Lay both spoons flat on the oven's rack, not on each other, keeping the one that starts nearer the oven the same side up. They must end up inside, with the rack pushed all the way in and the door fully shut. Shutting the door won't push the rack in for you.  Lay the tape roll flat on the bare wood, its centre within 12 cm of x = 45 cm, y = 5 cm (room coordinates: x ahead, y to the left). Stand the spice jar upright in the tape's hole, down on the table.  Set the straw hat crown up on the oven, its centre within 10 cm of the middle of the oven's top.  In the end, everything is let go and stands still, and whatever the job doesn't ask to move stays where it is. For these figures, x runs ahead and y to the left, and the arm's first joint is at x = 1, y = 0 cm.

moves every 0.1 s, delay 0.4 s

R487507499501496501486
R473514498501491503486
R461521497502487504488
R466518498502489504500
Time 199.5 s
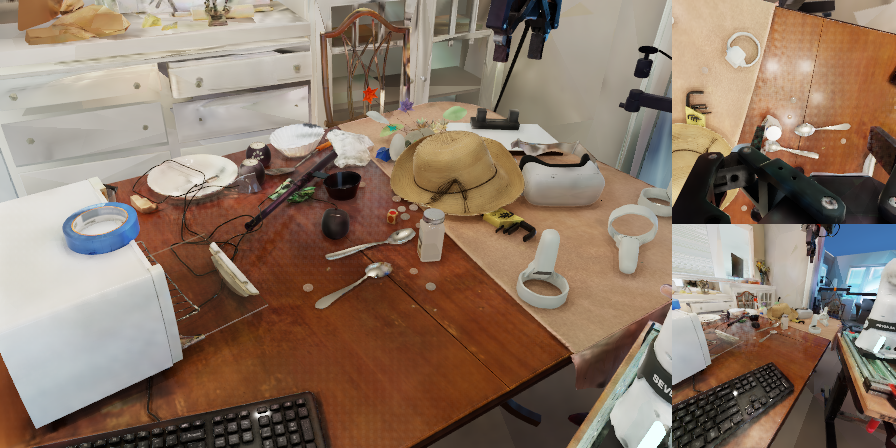C533 R571568459494599484424486436088e625498362

R465519498502488504495
R463519499502487505495
R459521498502486506495
R467516498501489505500
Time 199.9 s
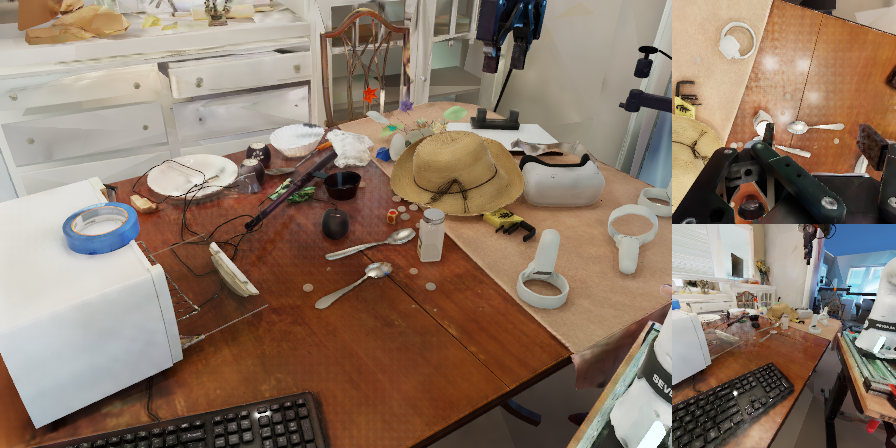C533 R565571459494599485429485431074e625497363

R466517498501488505491
R463518499502487505491
R458521499502485506492
R466517498502488505500
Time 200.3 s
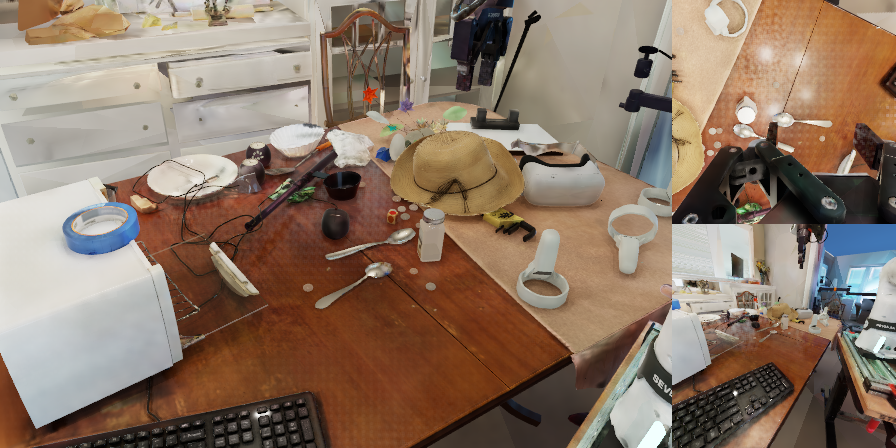C533 R554577458492599486438484423069e622497366

R465518498502488505485
R463518499502487505486
R458520498502486506486
R466516499502489505500
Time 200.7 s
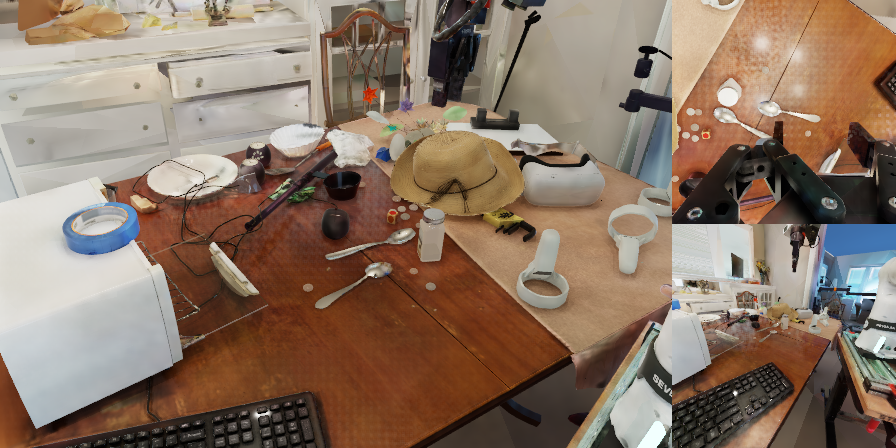C533 R544582457490599486448483416060e619497369

R465517499502488505500
R463518500502487505495
R457519499502485506500
R465515500501488505500
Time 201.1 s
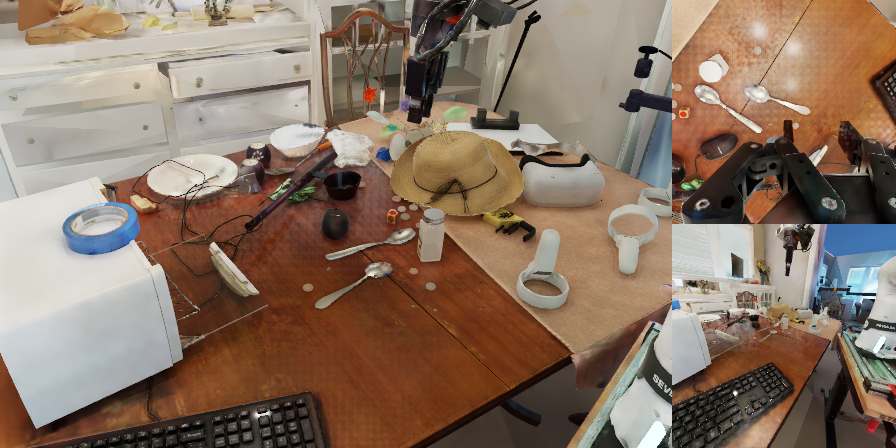C533 R534588456488598487459483410045e614497373

R463516501501488505491
R460516503502487505491
R454518502502486506493
R462514502502489505500
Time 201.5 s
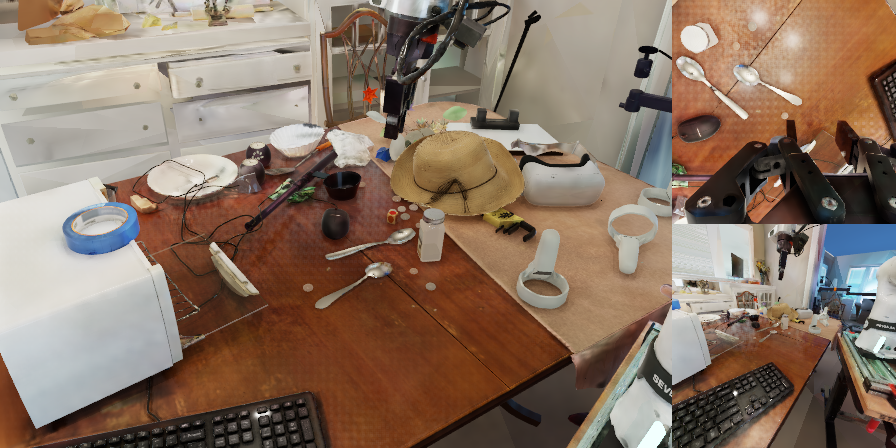C533 R524594454486598487471483406040e609497376

R460515502502488505486
R459516503502487505486
R454517503502485506489
R462514503502488504500
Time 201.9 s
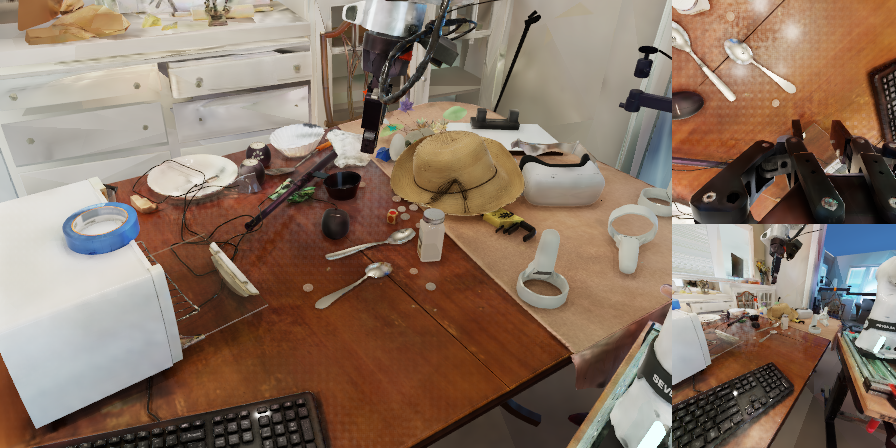C533 R514600453484598487483484403031e603498379

R460515503502488504495
R457516503502487505495
R452518502502486506500
R461515503502489505500
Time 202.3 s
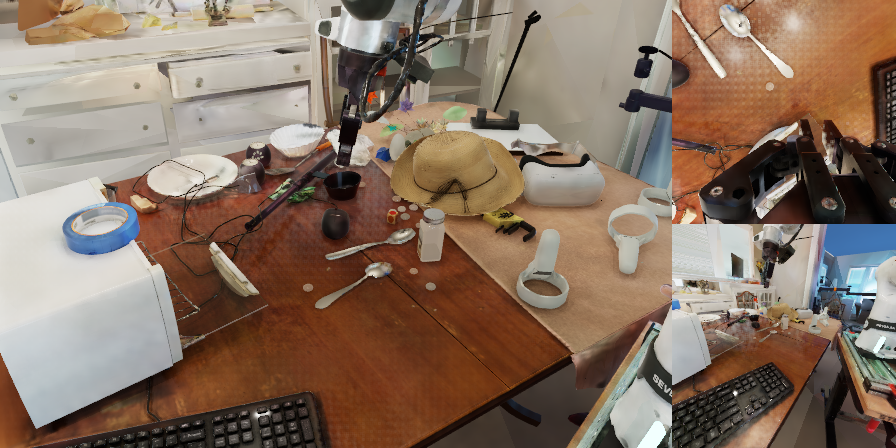C533 R504605452482597486495485401017e597500383

R460516503502488505500
R457517503502487506500
R452518502502485506500
R460514503502488505500
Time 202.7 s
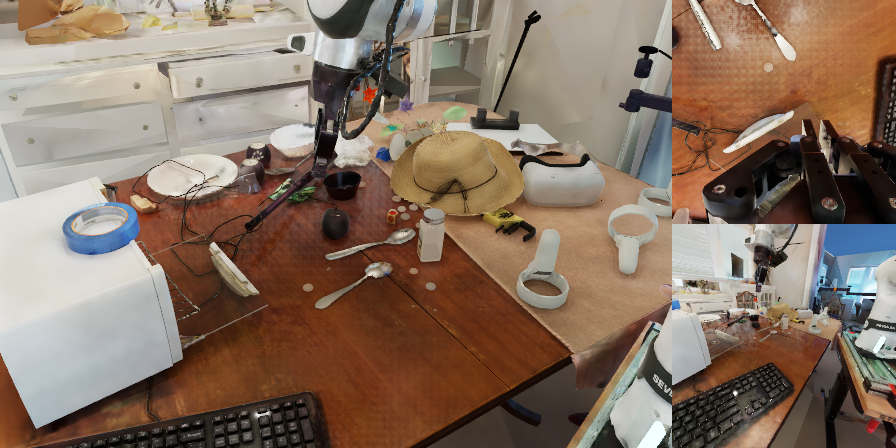C533 R494610452480597486507487401012e589503386

R458516503502488505500
R456517503502487506500
R451519502502486507500
R460515502501489506500
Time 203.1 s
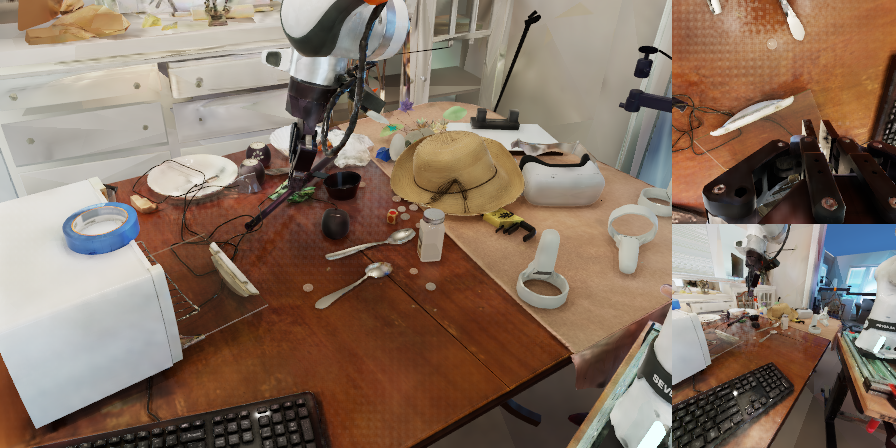C533 R485615451479597485518489402012e583506389

R458517503501488505500
R456517503502487506500
R453517503502486506500
R459515503502489506500
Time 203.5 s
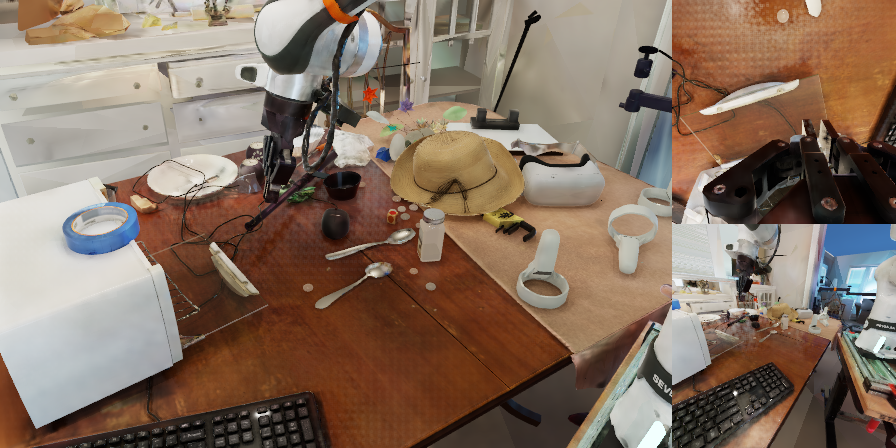C533 R475620450477596484530491405012e576510393

R462514503501490505500
R466511504501491505500
R468509504501491505500
R472507503501492505500
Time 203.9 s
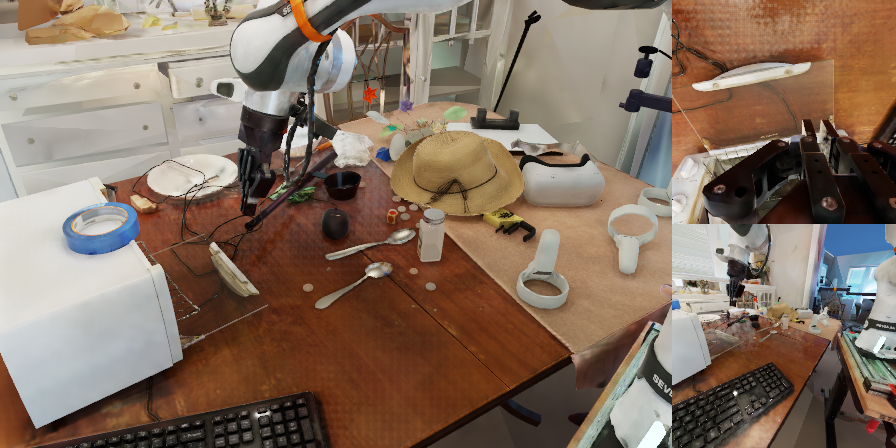C533 R464627449476595482542494410012e569517396

R475506503501493504500
R479504503501494504500
R481503503500495503500
R483502503500496503500
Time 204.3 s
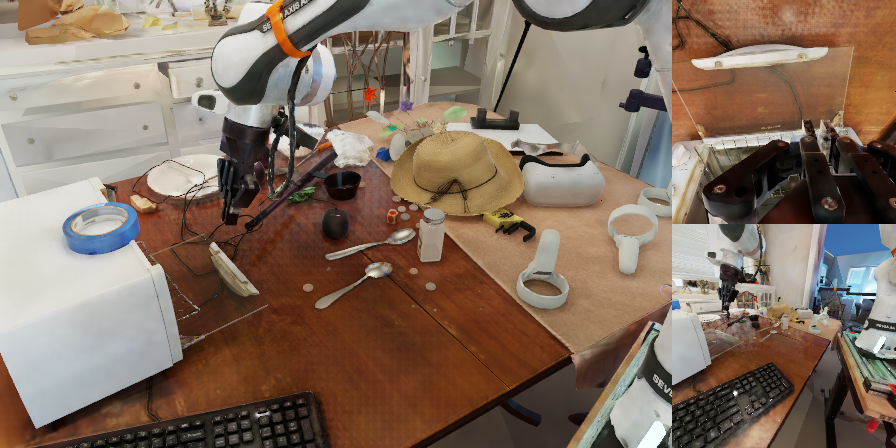C533 R456631449475595481550496413012e563522399

R483502503500496503500
R484502502500495503500
R487501502500496503500
R490500502500497502500
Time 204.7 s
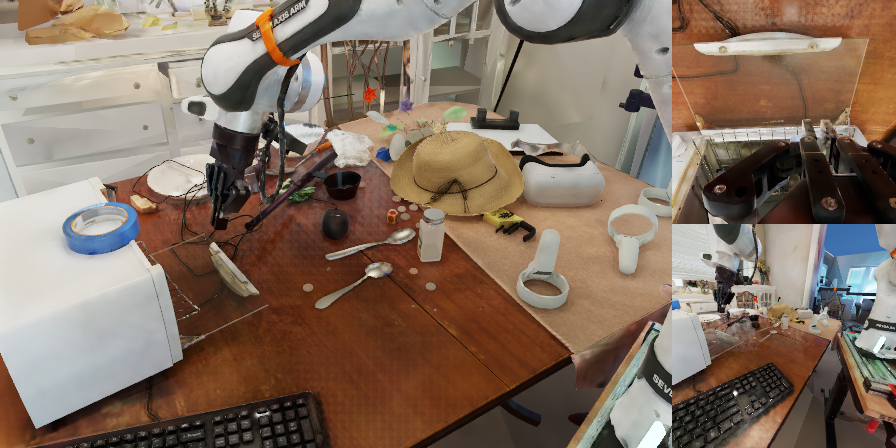C533 R452633449474595481554498416012e561525400

R492498503
R494497503
R494497502
R495497502
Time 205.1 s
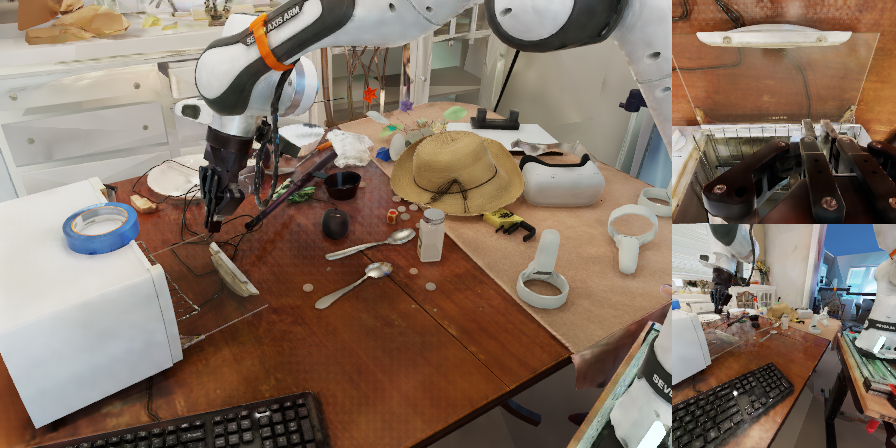C533 R449634449473594481556499417012e559527401

R496498501
R498499501
hold
hold
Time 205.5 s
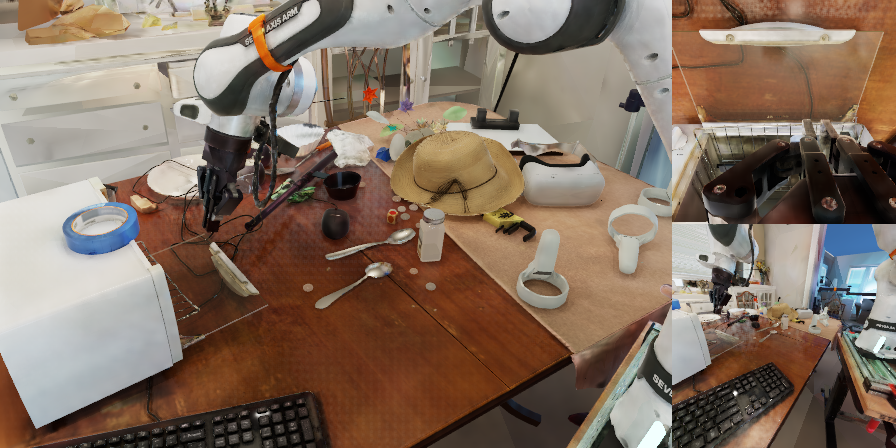C533 R448634449473594481556499417012e559528401

hold
hold
hold
hold
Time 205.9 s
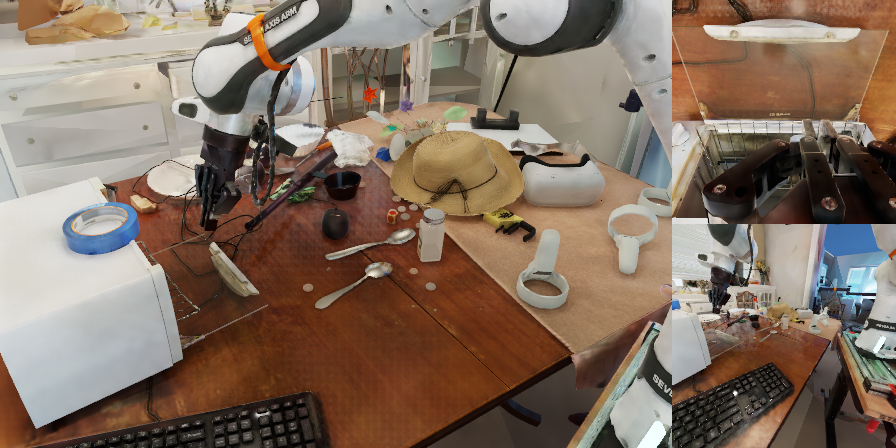C533 R447634450472594480557500418012e559529402

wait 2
R490508492
R480516484
R471523477
R473522481
R469524482502503500500
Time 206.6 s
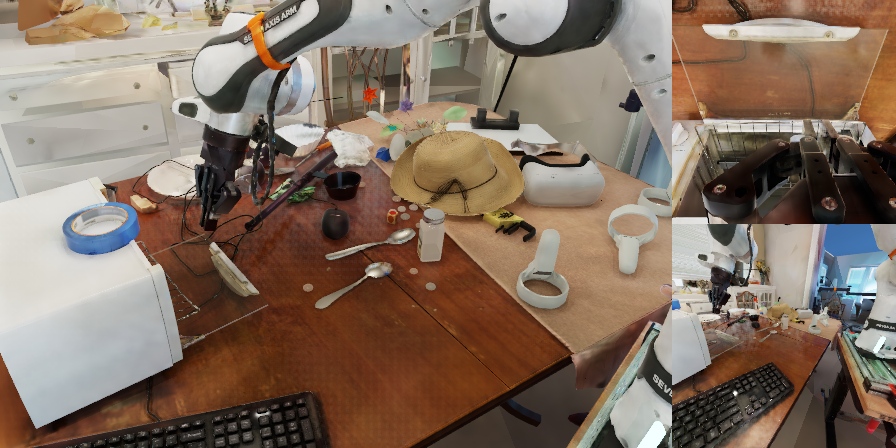C533 R447634449472594480557499418012e558529402

R467524483502503500500
R464526482502503500500
R469521487503503500500
R471526490503503500500
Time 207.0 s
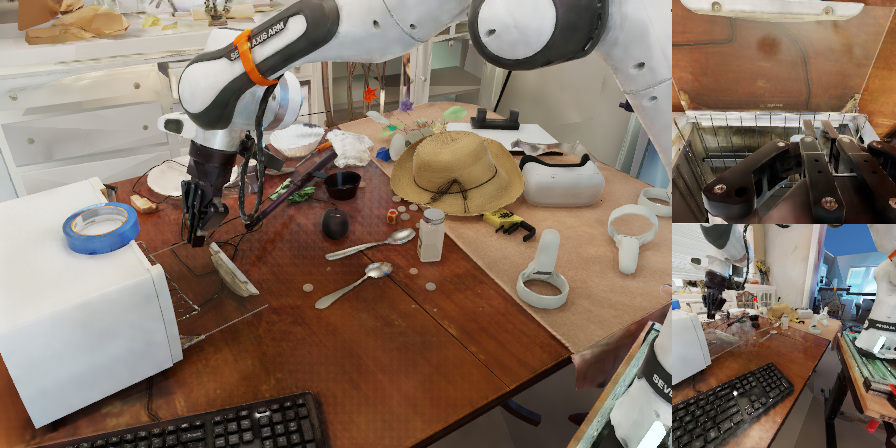C533 R442639442473594478559498420012e555533401

R473531492503504500500
R480530497503503500500
R486529501504503500500
R491523505504503500500
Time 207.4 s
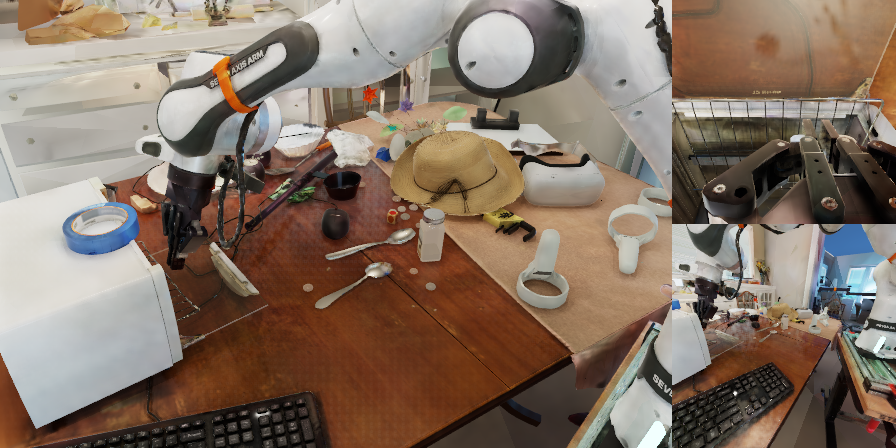C533 R434646436473593477559497420012e550539400

R495517507504503500500
R501509510503503500500
R507504513503502500500
R516501518503502500500
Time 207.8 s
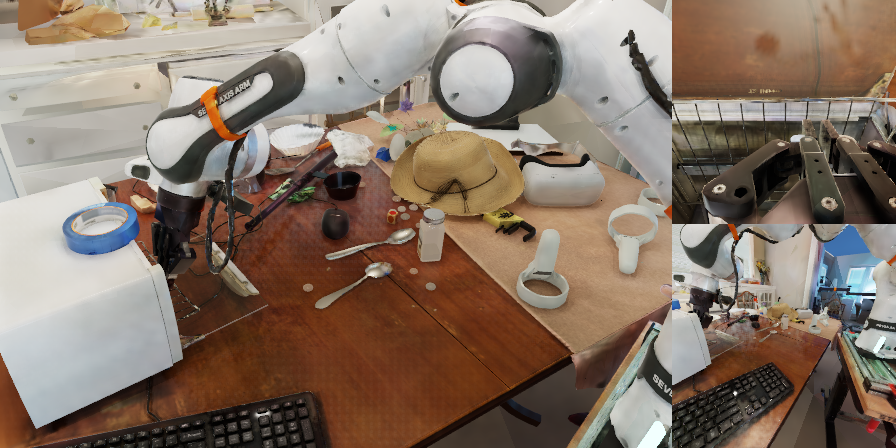C533 R430653433473593477559497419012e546546400

R522500521503502500500
R526500519503501500500
R523500515503500500500
R522500514504500500500
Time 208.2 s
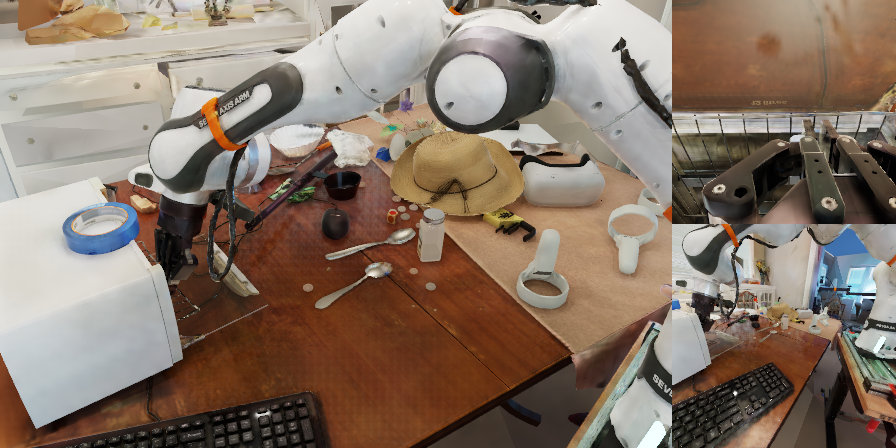C533 R430657434472593477558497419012e545548401

R520500513504501500500
R519500512504501501500
R519500512504501501500
R518500511503501501500
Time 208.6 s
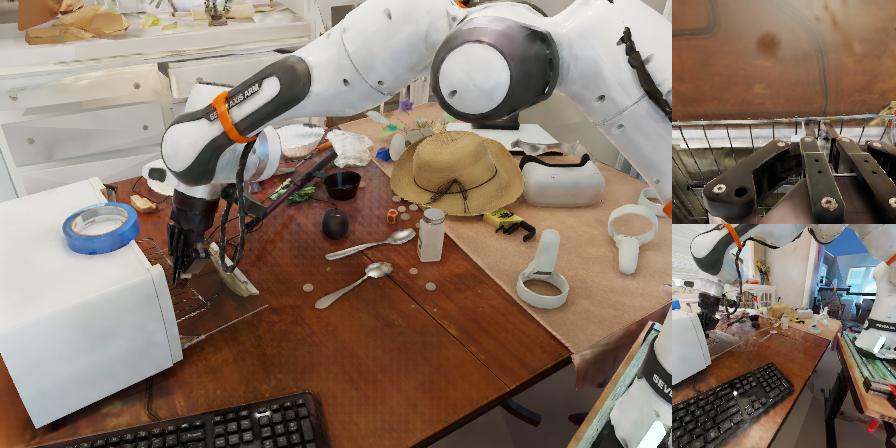C533 R434657439473593477557497418012e547546403

R518500511503501500500
R517500510503501500500
R516500510503501500500
R513500508503501501500
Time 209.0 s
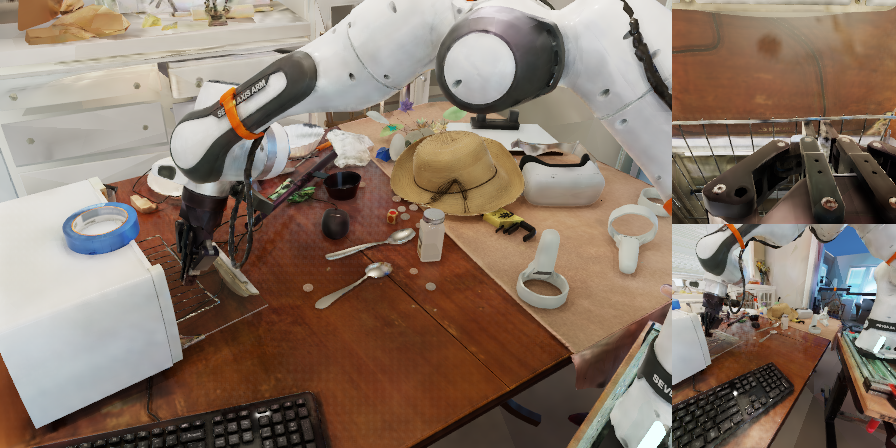C533 R438657441472593478557497418012e549544404

R511500506503500501500
R509500505503500501500
R508500504503501500500
R508500504503501500500
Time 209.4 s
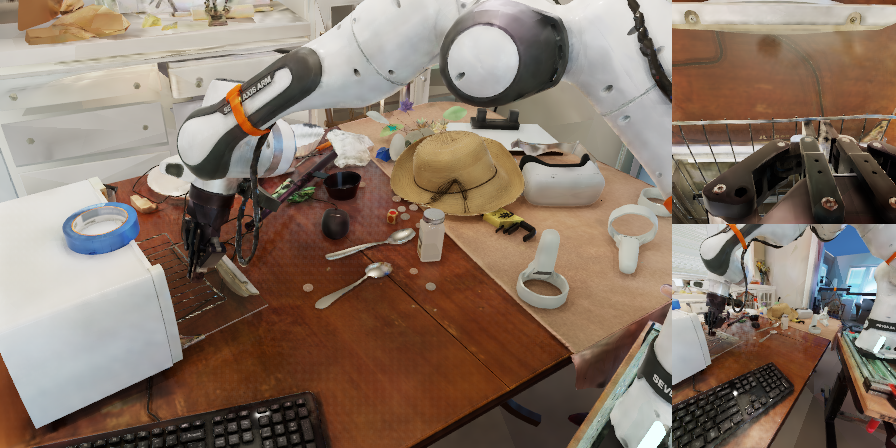C533 R440657443473594478557497418012e550543405

R508500504503501500500
R507500504
R506500503
R505499502
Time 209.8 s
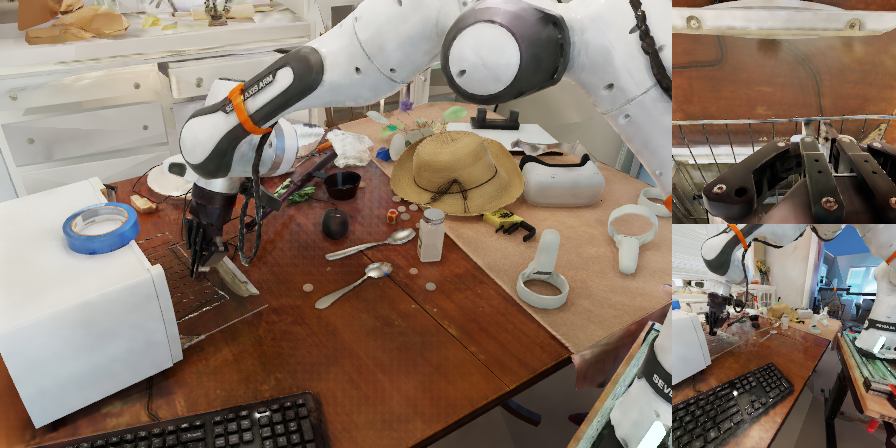C533 R441657443472593478557497418012e551542405

R504499501
R502499500
hold
hold
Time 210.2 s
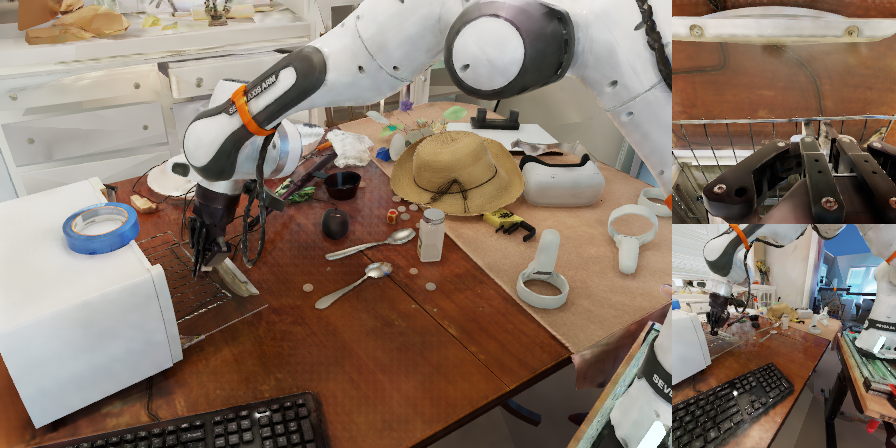C533 R442657444471594480556499417012e551541405

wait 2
R500493498
R499486498
R498465497499501500505
R496447495499503500505
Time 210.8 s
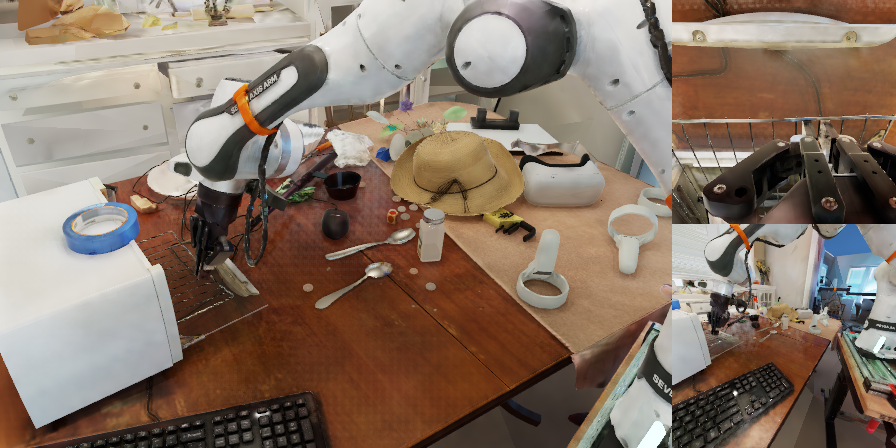C533 R443657445472594480557500418012e551540404

R495432492498508501520
R494425490498512501516
R494425488498515501531
R494428487497517501521
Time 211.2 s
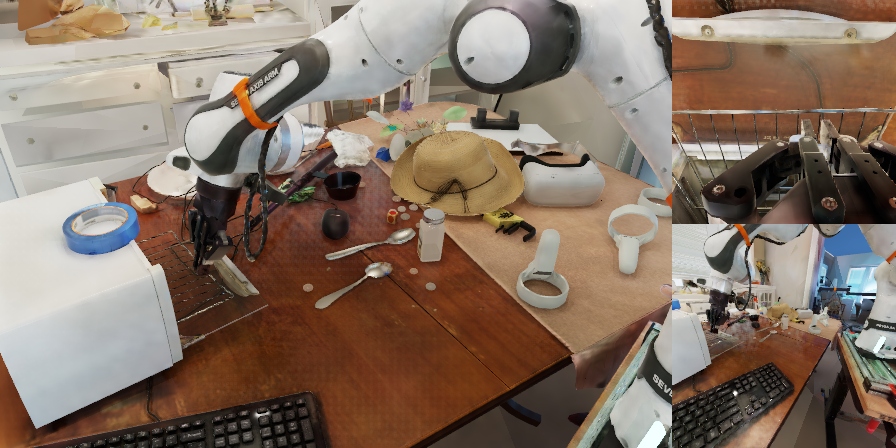C533 R442655445471594481557501418013e552539404

R484434488497519502517
R475440490496521502511
R465458493497520502500
R456474496497518502500
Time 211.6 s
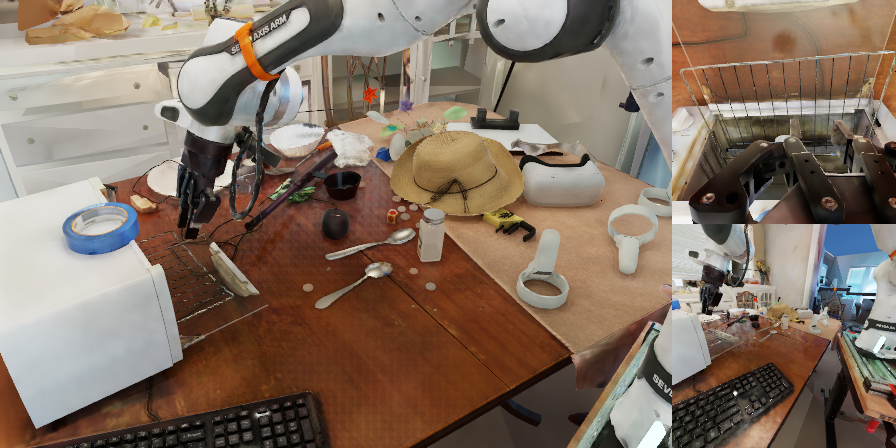C533 R439631444467593484549502413036e557529400

R453487500497516501500
R460497502497512501500
R461504505498509501500
R463507506498508500500
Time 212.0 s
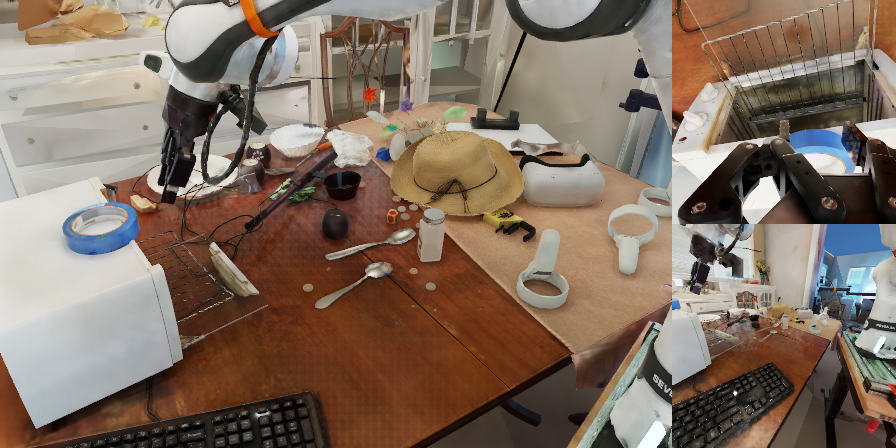C533 R433612442461591489532502405051e560523395

R464507505498507500500
R466506504498506500500
R469506503499505501500
R473505502499505501500
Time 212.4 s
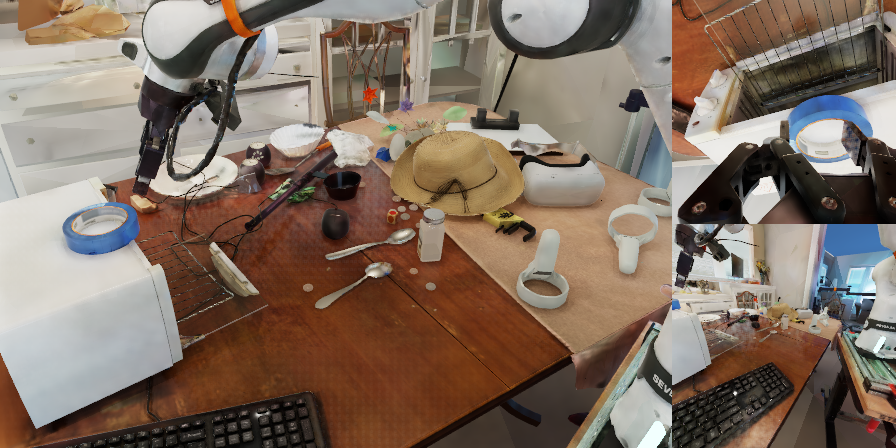C533 R425609442458591492521501402051e556527394

R476505502499504500500
R478505501499504500500
R478505501498504500500
R479505501498504500500
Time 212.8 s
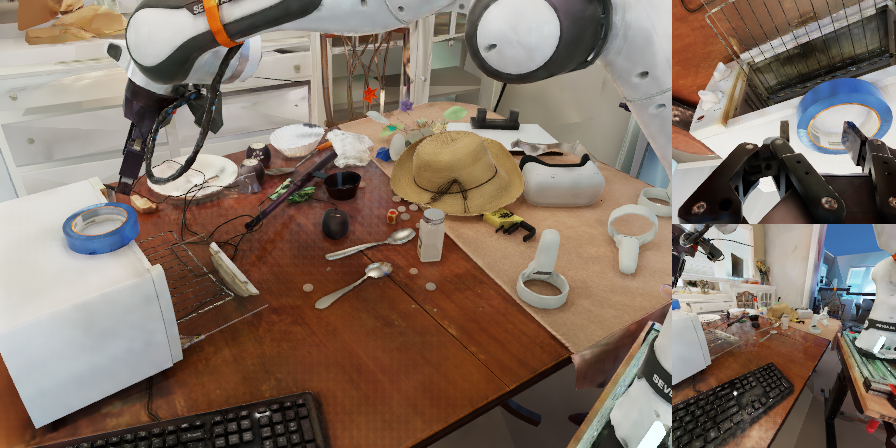C533 R419609443458590493517501402051e552532395

R482505501499503500500
R485505501499503500500
R488505500
R490504499
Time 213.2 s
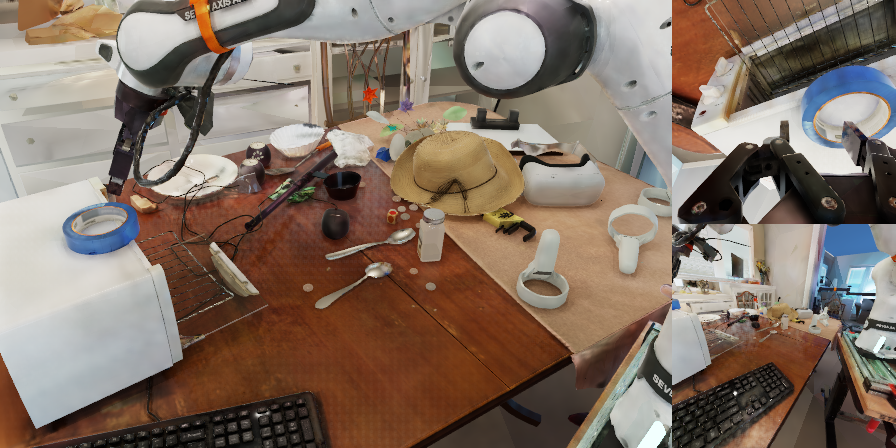C533 R415610443457590494515501401051e550535395

R491504499
R491504499
R491503500
R492499501
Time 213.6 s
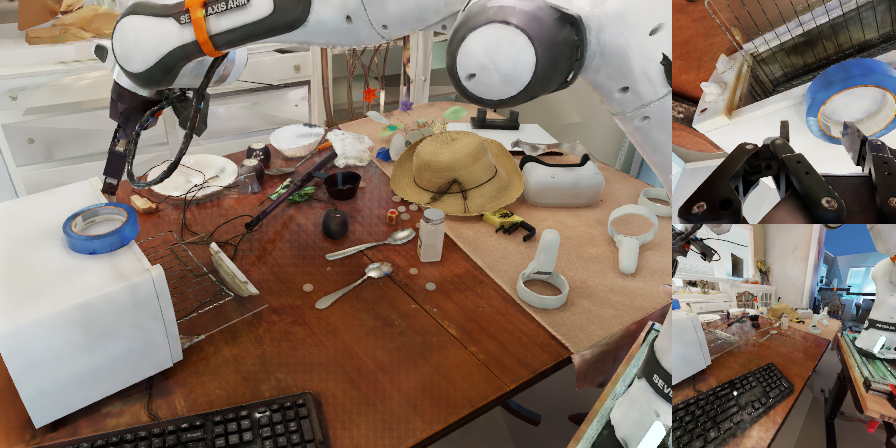C533 R413610444457590495514501401051e548538395

R494496501
R497494501
R499495501
R501497500
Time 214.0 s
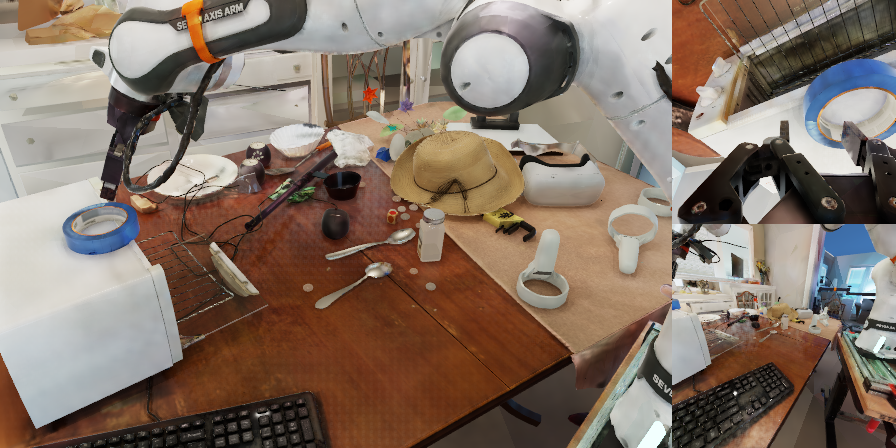C533 R412612443458590494512499401051e547540395

hold
hold
R502501499
R502501499
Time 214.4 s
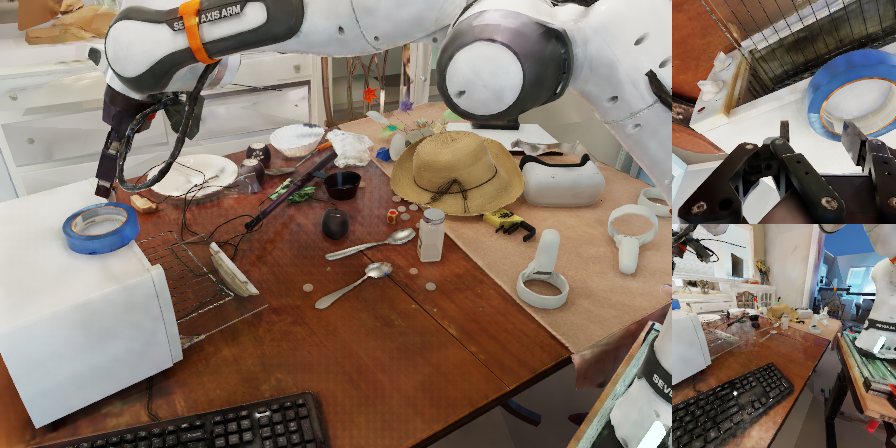C533 R411611443457590495512500401051e546542396

R502501499
R502501499
R502501499
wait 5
R500498500
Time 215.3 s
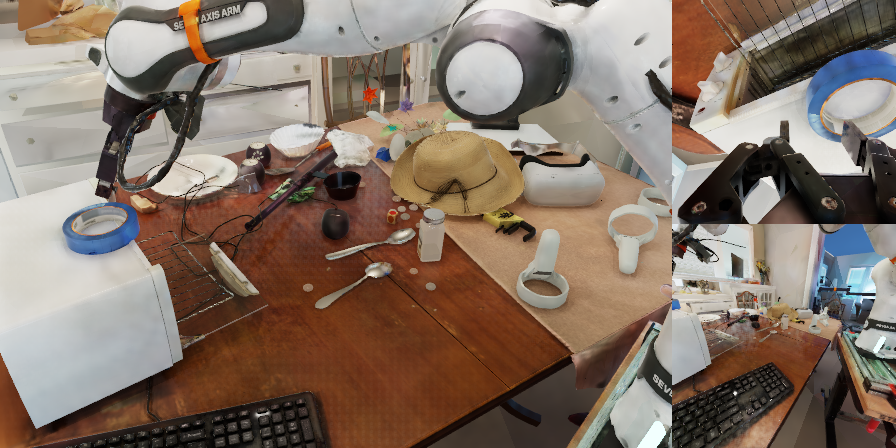C533 R411611443457590495512500401051e546542396

R498508498
R497516496
R495521495
R494518496
R493518498
R492516500
R492515501
